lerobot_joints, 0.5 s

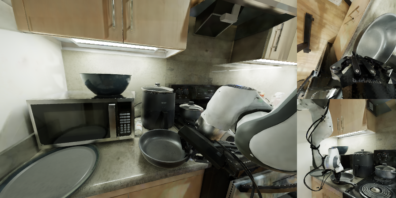R joints -6 10 16 -150 -16 179 98, 503 117 -2, 32 10 -94, 90 28 33, 6. Camera 262 427 337, 88 -42 -21, -42 -91 3
{"j1.pos": -6.4, "j2.pos": 10.4, "j3.pos": 15.7, "j4.pos": -149.6, "j5.pos": -15.5, "j6.pos": 179.1, "j7.pos": 98.1, "grip.pos": 7}

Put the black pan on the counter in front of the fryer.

{"j1.pos": -3.5, "j2.pos": 11.9, "j3.pos": 13.0, "j4.pos": -149.1, "j5.pos": -17.7, "j6.pos": 182.0, "j7.pos": 98.8, "grip.pos": 0}
